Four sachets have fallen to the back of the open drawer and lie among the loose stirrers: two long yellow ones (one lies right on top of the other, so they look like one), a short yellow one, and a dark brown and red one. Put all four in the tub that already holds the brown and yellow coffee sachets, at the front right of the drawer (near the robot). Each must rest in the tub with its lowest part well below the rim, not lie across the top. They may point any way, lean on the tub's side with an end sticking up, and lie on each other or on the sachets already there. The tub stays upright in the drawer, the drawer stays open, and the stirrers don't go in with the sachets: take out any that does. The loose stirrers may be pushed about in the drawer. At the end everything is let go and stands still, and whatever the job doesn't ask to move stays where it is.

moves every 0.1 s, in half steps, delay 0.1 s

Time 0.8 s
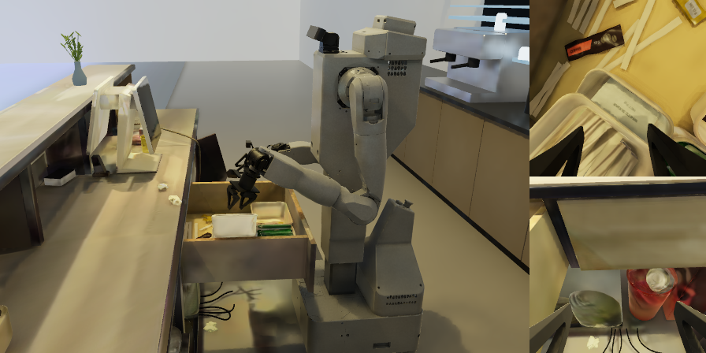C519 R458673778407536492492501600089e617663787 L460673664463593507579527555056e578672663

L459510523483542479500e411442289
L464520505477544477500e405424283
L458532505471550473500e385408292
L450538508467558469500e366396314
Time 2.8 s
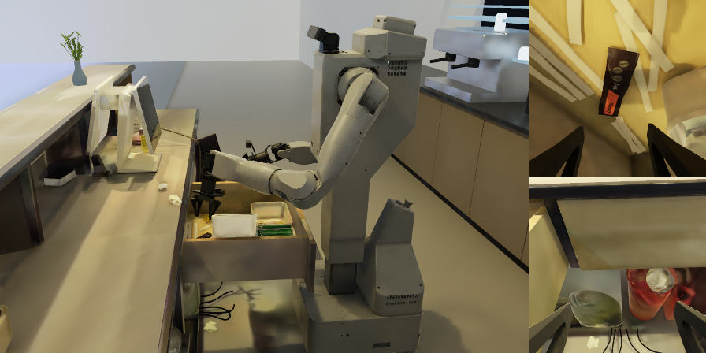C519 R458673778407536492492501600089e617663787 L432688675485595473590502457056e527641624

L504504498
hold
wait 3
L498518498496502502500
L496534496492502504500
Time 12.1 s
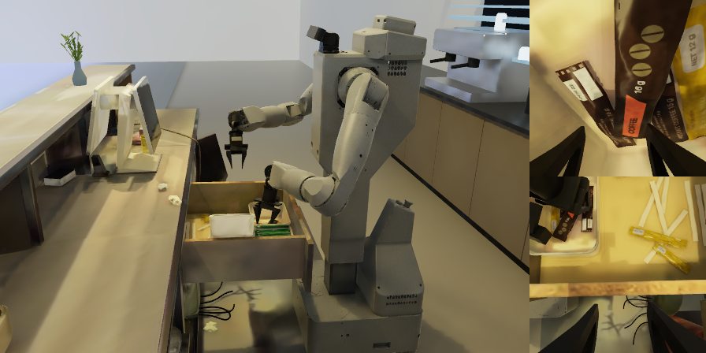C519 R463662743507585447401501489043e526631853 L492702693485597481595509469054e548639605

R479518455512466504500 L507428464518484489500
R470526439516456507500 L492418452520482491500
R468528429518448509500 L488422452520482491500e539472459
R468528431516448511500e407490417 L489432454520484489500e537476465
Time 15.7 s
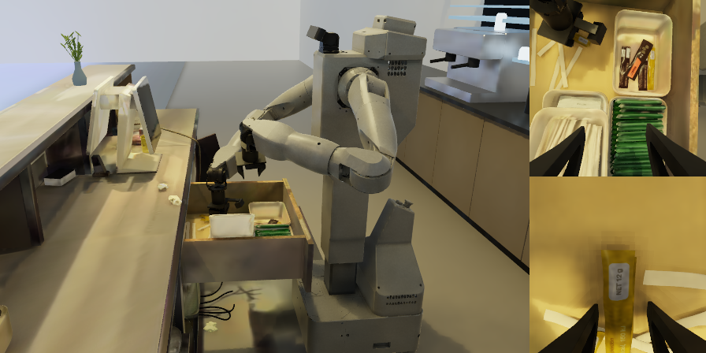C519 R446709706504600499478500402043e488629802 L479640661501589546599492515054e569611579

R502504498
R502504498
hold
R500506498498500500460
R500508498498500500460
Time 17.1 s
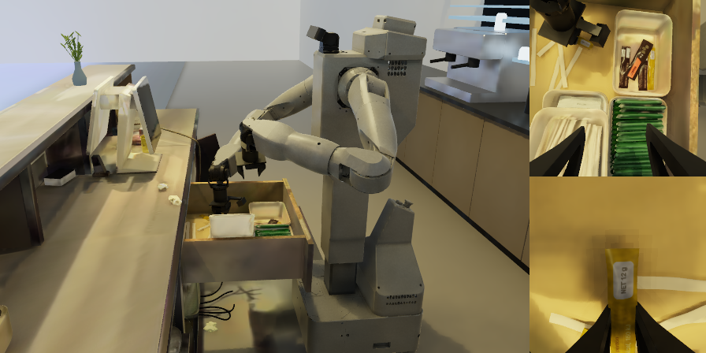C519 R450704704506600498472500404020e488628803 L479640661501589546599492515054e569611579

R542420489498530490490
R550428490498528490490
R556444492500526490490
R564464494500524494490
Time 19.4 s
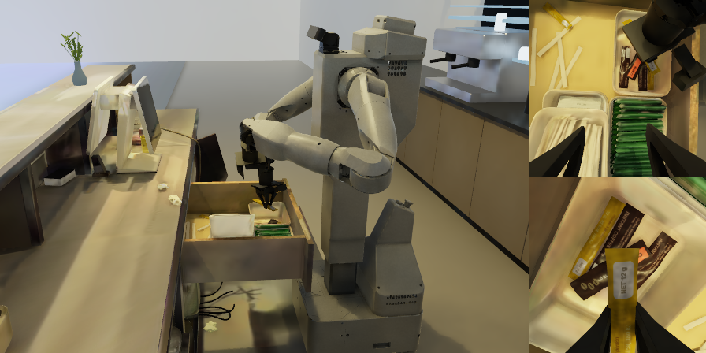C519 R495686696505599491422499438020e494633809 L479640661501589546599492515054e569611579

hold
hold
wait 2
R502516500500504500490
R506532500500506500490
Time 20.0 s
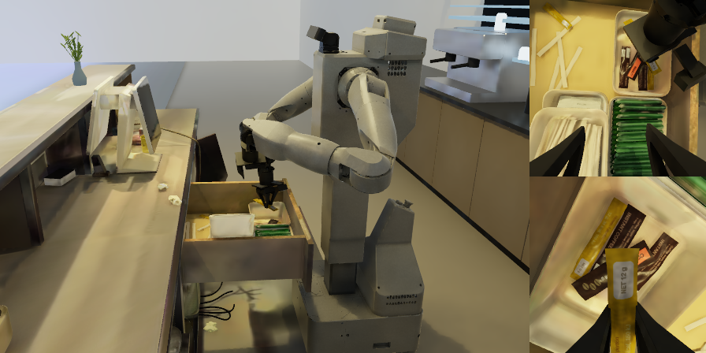C519 R496686696505599491421499438020e495634809 L479640661501589546599492515054e569611579

R512554500500508498490
R514568498500508496490
R512568498500506498490e554554496
R510560496500506498490e556554494
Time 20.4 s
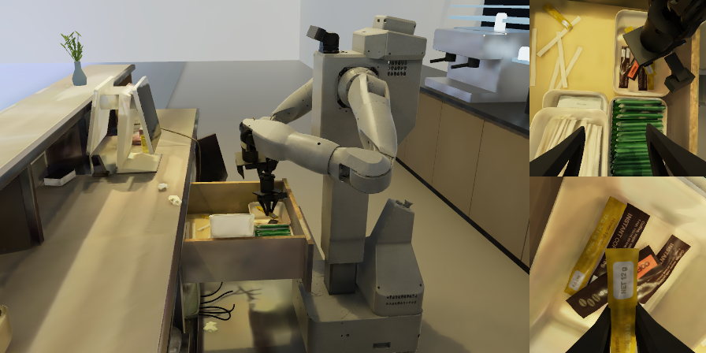C519 R496697695504599491418498442020e500640809 L479640661501589546599492515054e569611579

R512548496
R512538498
R504516498
R498502496e512510498
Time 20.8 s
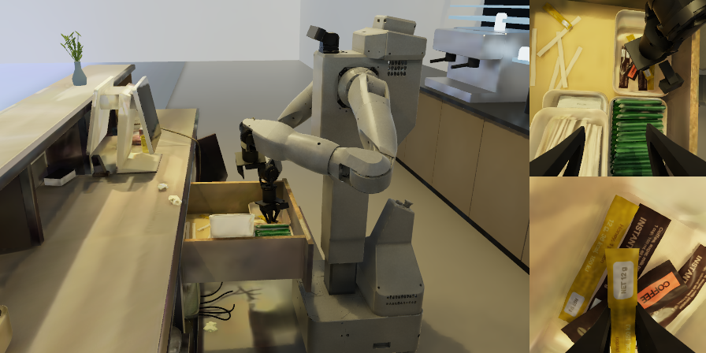C519 R499705695506599491417500444020e507646808 L479640661501589546599492515054e569611579

R498498496e510510498
hold
R508504500
R504504500
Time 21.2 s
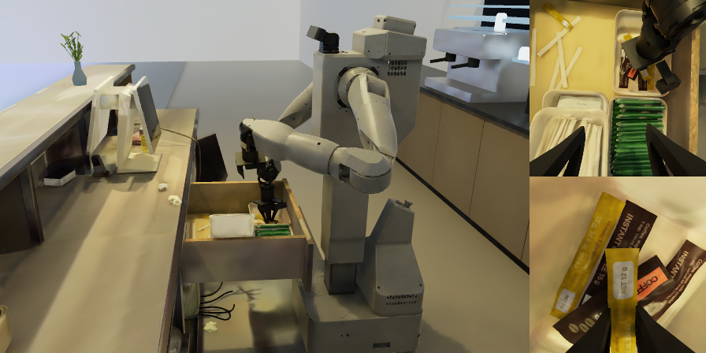C519 R497704695505599490417499444020e507647808 L479640661501589546599492515054e569611579

hold
hold
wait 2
R500500500500500500522
R500500500500500500522
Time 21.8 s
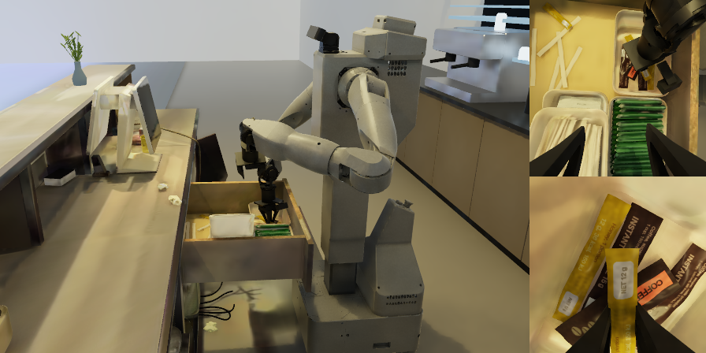C519 R498704695505599490417499444022e508647808 L479640661501589546599492515054e569611579

R500500500500500500519
Re520516499
R494484508500498502500e514510504
R494472514502496502500
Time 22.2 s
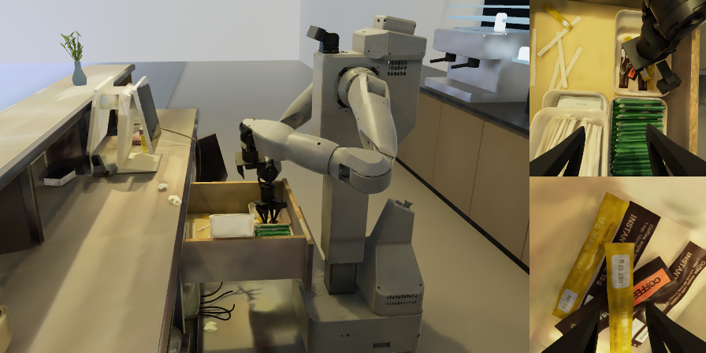C519 R497704695505599490417498444040e508647808 L479640661501589546599492515054e569611579

R477442529504488504500
R445416538506484510500
R405416543509482516500
R385430542509480518500
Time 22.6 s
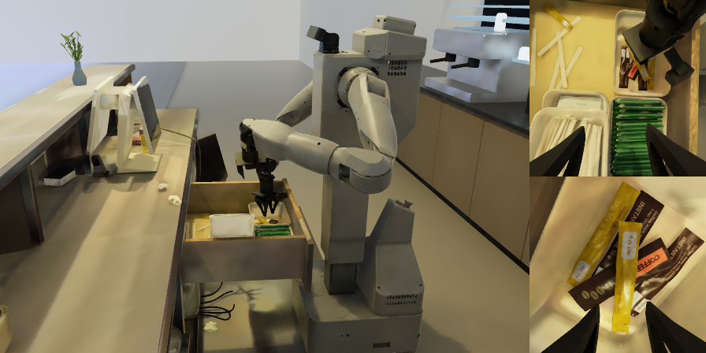C519 R492691700504600495425499434040e502641810 L479640661501589546599492515054e569611579

R379464536510482514500
R379490536512484510500
R379510534512484510500
R385518534510484510500e462452499
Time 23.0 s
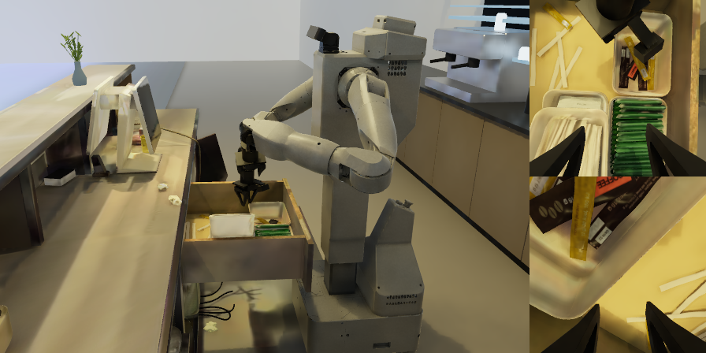C519 R468687706495600501435498424040e493631812 L479640661501589546599492515054e569611579

R387524534510486510500e462452497
R381518536512486512500
R387510528508488514500
R413510523506488510500
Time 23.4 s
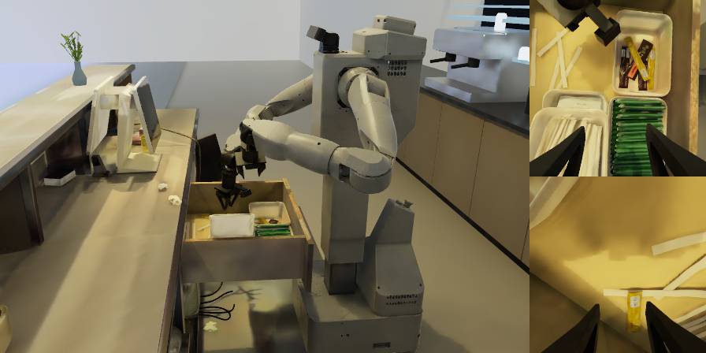C519 R446693713489599507443499418040e488625811 L479640661501589546599492515054e569611579

R448508514504490506500
R466508511504494504500
R482502507
R490498502e494490498
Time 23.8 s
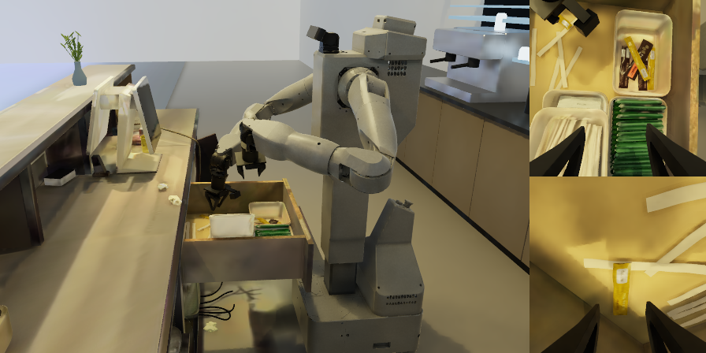C519 R440696715487599508447500415040e486623810 L479640661501589546599492515054e569611579

R494496502e494492498
R494492502
R494492500
R494494500
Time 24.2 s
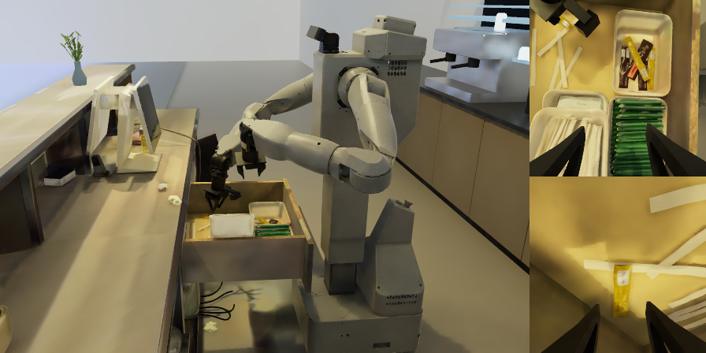C519 R440696715486599508448500415040e486622810 L479640661501589546599492515054e569611579

R496498502
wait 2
R492520504502500504500
R486542506504500506500
R484560509504500506500
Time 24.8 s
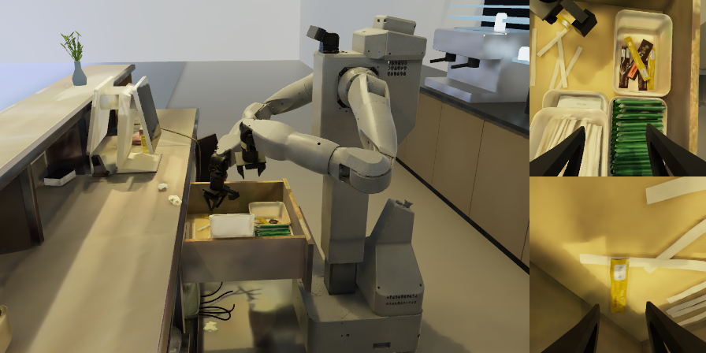C519 R436698716483598509448499415040e486623809 L479640661501589546599492515054e569611579

R490568510
R496554508
R496538508
R498518502
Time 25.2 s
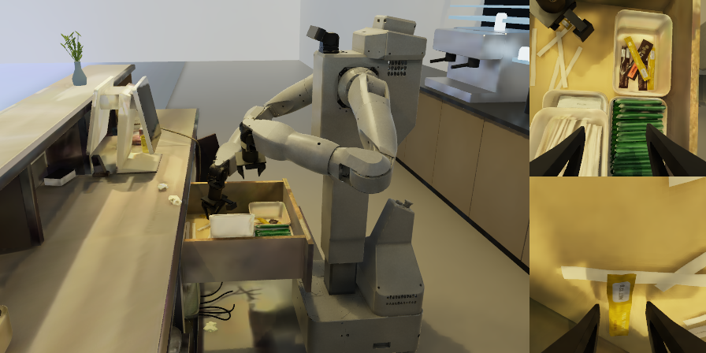C519 R435709718482598511447500415040e488626807 L479640661501589546599492515054e569611579

R500506498e508512496
R500504496e506510498
R504504498
R506506502
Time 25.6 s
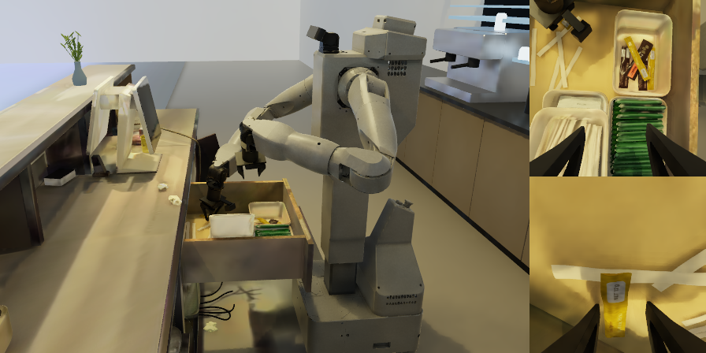C519 R434708717481598510448499415040e488627807 L479640661501589546599492515054e569611579

R504504500
hold
hold
hold
R502504502500500500460
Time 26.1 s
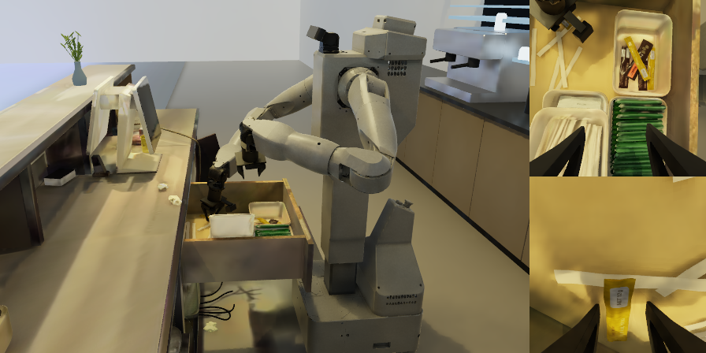C519 R434709717481598511448499415040e488627807 L479640661501589546599492515054e569611579

R502508504500500500460
R502506504500500500475
R502504504500500502481
R502504502500500500481
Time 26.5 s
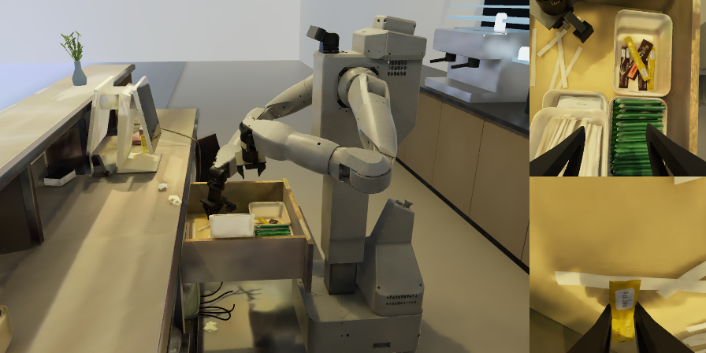C519 R434709717481598511448499415019e488627807 L479640661501589546599492515054e569611579

R502506502500500500481
R508494498
R516486493
R536464485502504500490
R545444481502508500490
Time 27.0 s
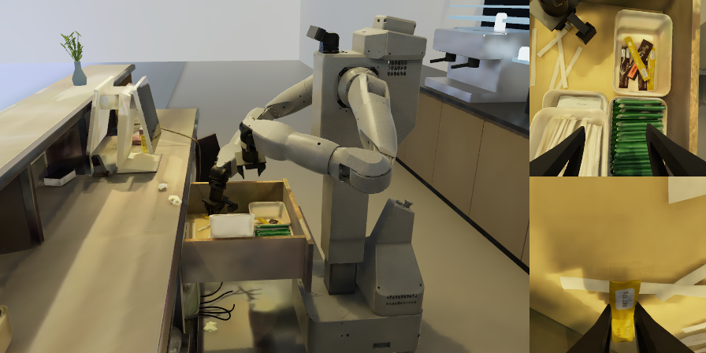C519 R439707716482598512446500416019e488627807 L479640661501589546599492515054e569611579

R565430468498510498490
R577424466496514496490
R585428463496516494490
R591438463496516494490
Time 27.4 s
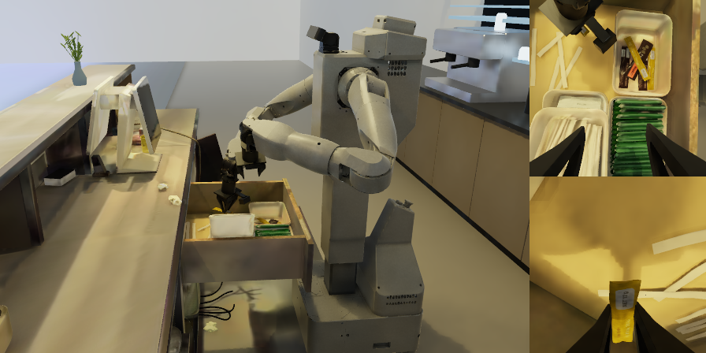C519 R455694710487598512439501421019e488626807 L479640661501589546599492515054e569611579

R595452463498516496490
R597460465498514496490e483482483
R599472461496512498490e483484477
R595478463498512500490
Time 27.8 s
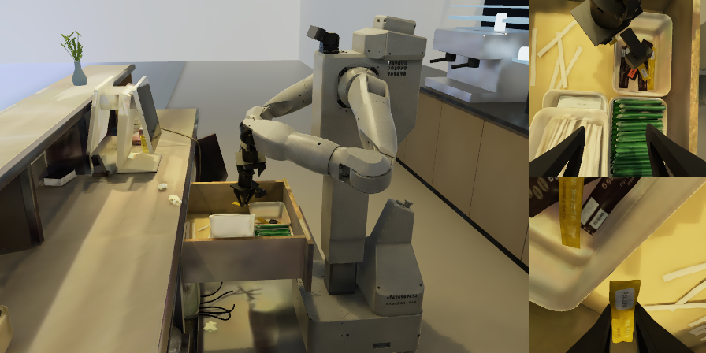C519 R476687704493599513430504429019e487626805 L479640661501589546599492515054e569611579

R577486468498510502490
R575496472496508498490
R551498480496506498490
R538502487
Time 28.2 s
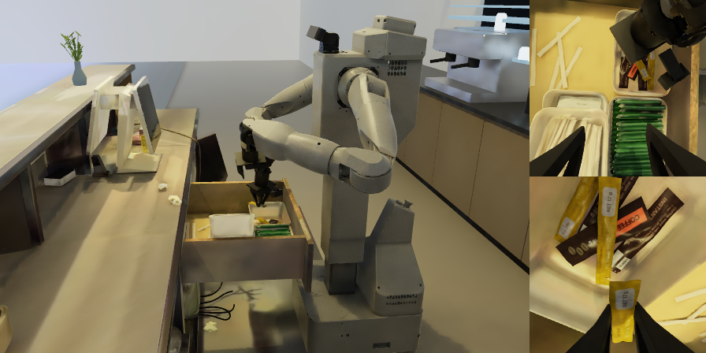C519 R490685698493599511425502434019e487627801 L479640661501589546599492515054e569611579

R518502493
R508502494
hold
R496496498
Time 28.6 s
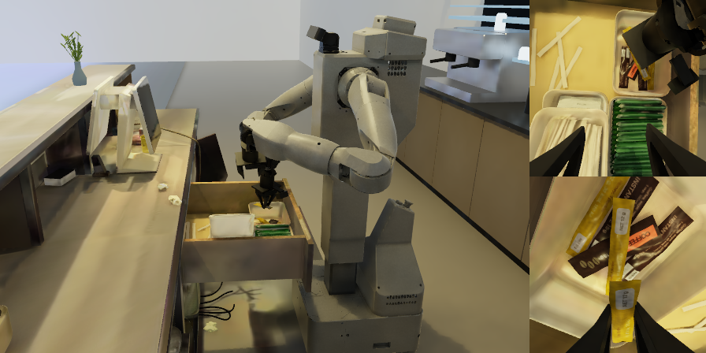C519 R493687698494599511425503434019e488630800 L479640661501589546599492515054e569611579

R498496498
R498496498
R498496498
R498496498
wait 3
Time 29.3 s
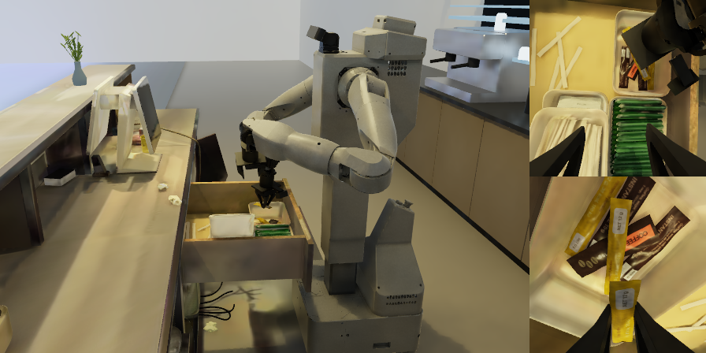C519 R492686698494599511425503434019e489630800 L479640661501589546599492515054e569611579

hold
R502522498500504498490
R504542496
R508562496500506498490
R518576497500506496490
R514562496
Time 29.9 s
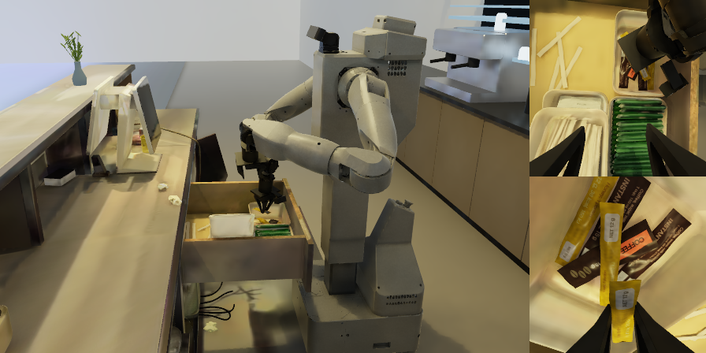C519 R492695696494599510422502437019e492634799 L479640661501589546599492515054e569611579

R510546498
R506522498
R502506498
hold
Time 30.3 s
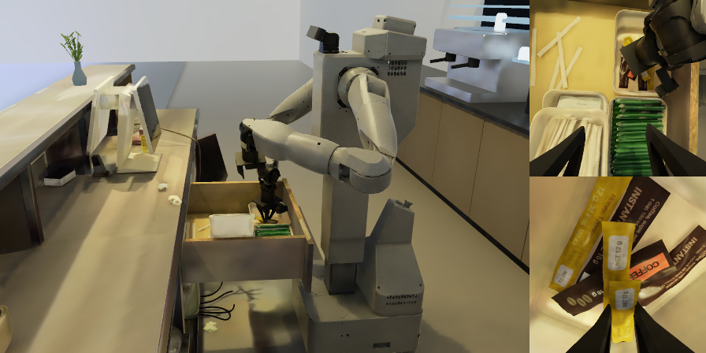C519 R494702697496599511422504438019e496639799 L479640661501589546599492515054e569611579

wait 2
R500500500500498500522
R500500500500498500522
R500500500500500500519
hold
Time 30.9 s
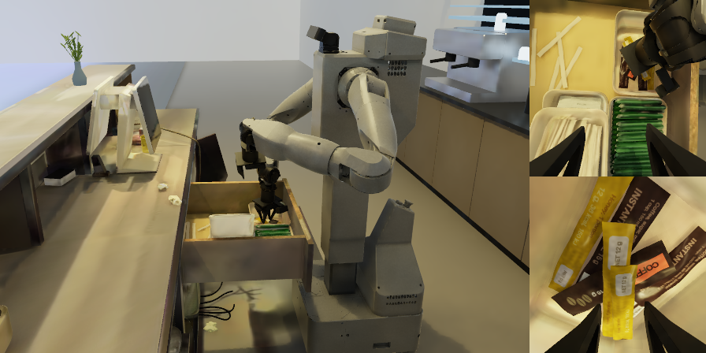C519 R494702697496599511422504438040e496639799 L479640661501589546599492515054e569611579

R500482500498502498500
R498466500
R498434500494502496500
R494412502492502494500e477470517
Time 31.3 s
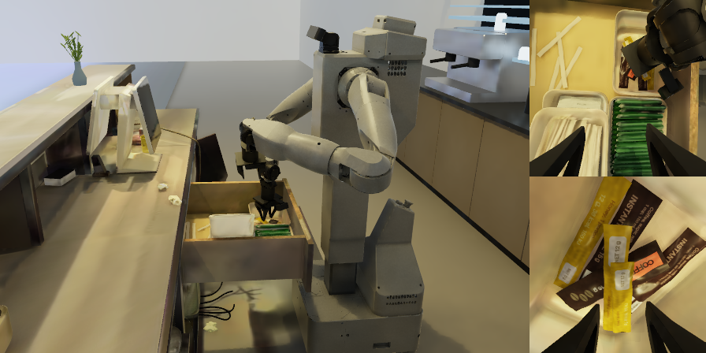C519 R495695695498600508422503438040e494637799 L479640661501589546599492515054e569611579

R492410504494500496500
R494422504494498498500
R502446502
R502462504498500498500
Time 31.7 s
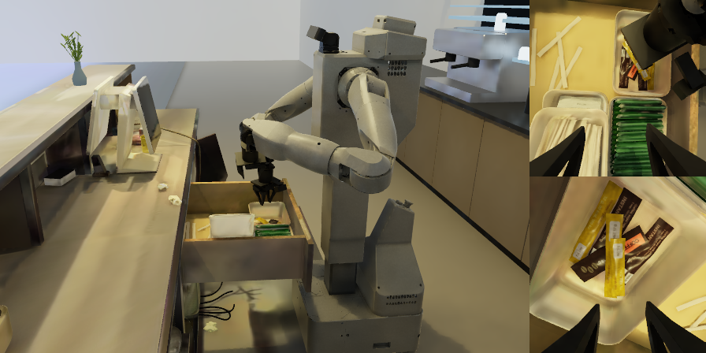C519 R493678695500600503422502437040e491632801 L479640661501589546599492515054e569611579

R502484504
R500498504
R498502504
hold
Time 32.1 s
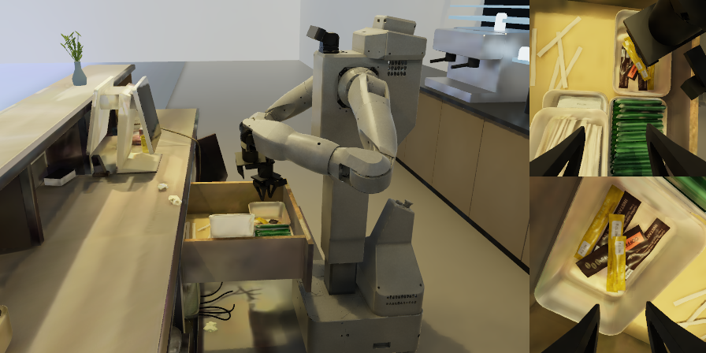C519 R494676695500600503422502437040e490631802 L479640661501589546599492515054e569611579

hold
R500502504
hold
hold
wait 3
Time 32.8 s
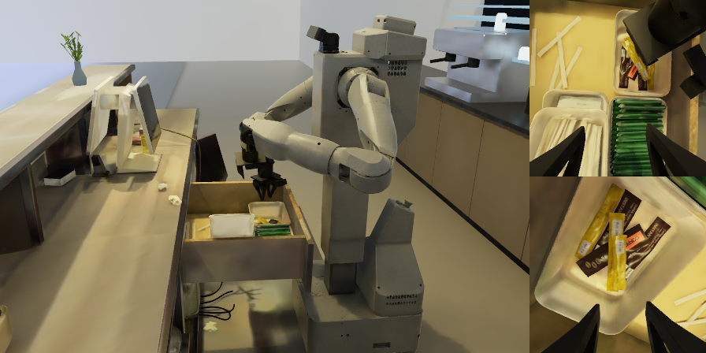C519 R493676696500600503422502437040e490631802 L479640661501589546599492515054e569611579

hold
hold
hold
hold
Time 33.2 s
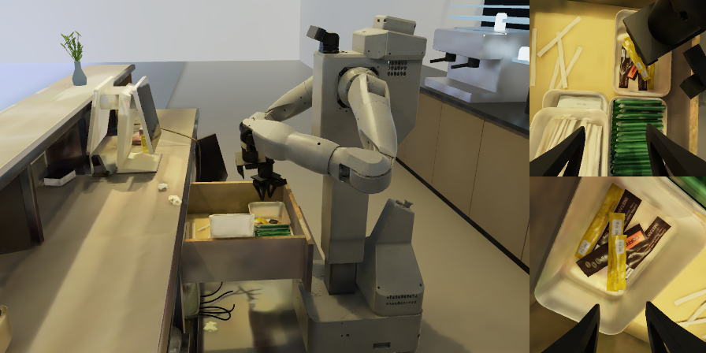C519 R493676696500600503422502437040e490631802 L479640661501589546599492515054e569611579

hold
hold
hold
hold
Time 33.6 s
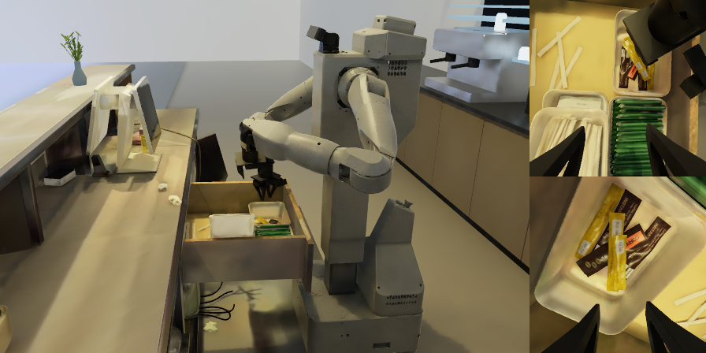C519 R493676696500600503422502437040e490631802 L479640661501589546599492515054e569611579

hold
hold
hold
hold
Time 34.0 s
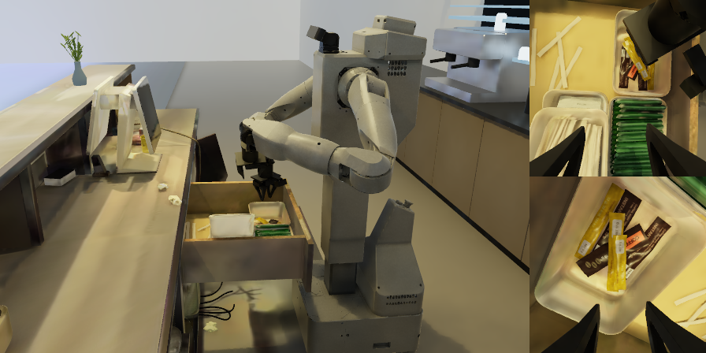C519 R493676696500600503422502437040e490631802 L479640661501589546599492515054e569611579

done
